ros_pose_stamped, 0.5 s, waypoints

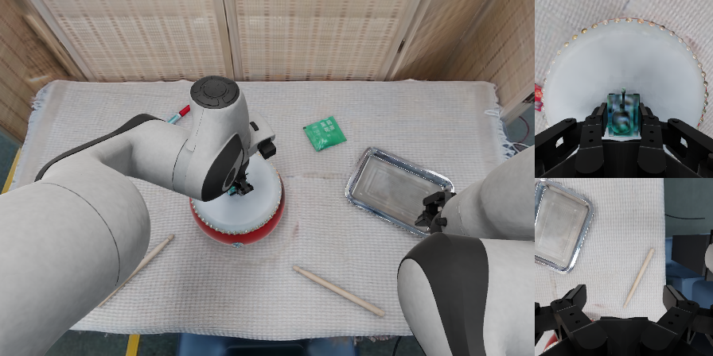R 333 -256 315, 1 -1 -100, -100 2 -1, 85. L 505 84 153, -1 1 -100, -81 -58 0, 32. Camera 210 -13 871, 39 3 -92, 6 -100 -1
right_pose: {position: {x: 0.3326, y: -0.2562, z: 0.3146}, orientation: {x: -0.700, y: 0.714, z: -0.008, w: 0.001}}
right_gripper: {position: 0.0850}
left_pose: {position: {x: 0.5046, y: 0.0836, z: 0.1527}, orientation: {x: -0.889, y: 0.458, z: 0.004, w: 0.002}}
left_gripper: {position: 0.0321}

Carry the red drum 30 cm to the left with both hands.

left_pose: {position: {x: 0.5050, y: 0.0836, z: 0.1696}, orientation: {x: -0.889, y: 0.458, z: 0.002, w: 0.002}}
left_gripper: {position: 0.0562}
